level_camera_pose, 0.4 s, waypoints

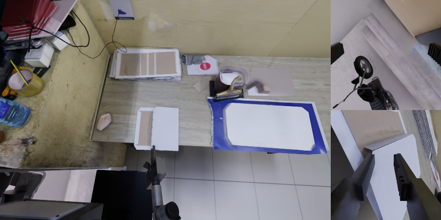R -85 832 89, -15 45 88, 38 -79 47, 21. L -838 547 161, 1 95 31, 71 21 -67, 92. Camera 886, -2 94 35, 100 2 0
R479708272485545588538421547021 L291637290501595531571521433092

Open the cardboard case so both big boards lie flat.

R482713264503518598515403518021
